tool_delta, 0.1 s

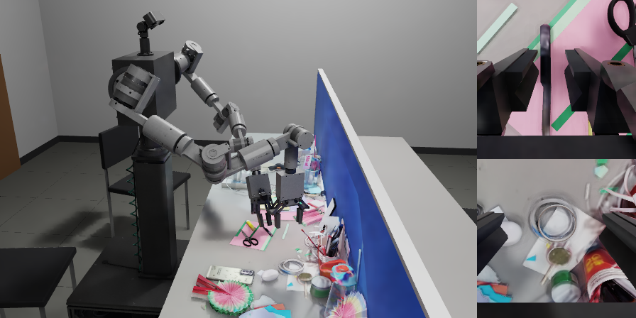R 179 757 1388, 0 100 1, 93 -1 36, 74. L 112 874 1616, 17 86 -47, -94 -1 -35, 23. Camera 917, 0 34 94, 100 0 0

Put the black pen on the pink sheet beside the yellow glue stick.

R502498501500500500501 L516499458500500500509
